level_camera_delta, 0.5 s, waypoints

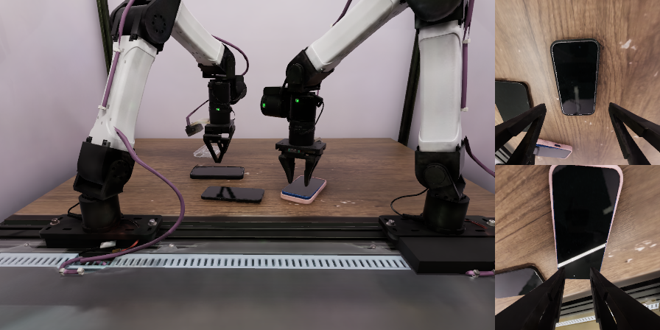R 121 259 658, -1 100 -1, 89 1 -45, 33. L -76 239 809, -1 100 1, 8 -1 100, 87. Camera 303, 0 32 95, 100 0 0

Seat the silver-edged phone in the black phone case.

R500529486501506501499 L500500500500500500501
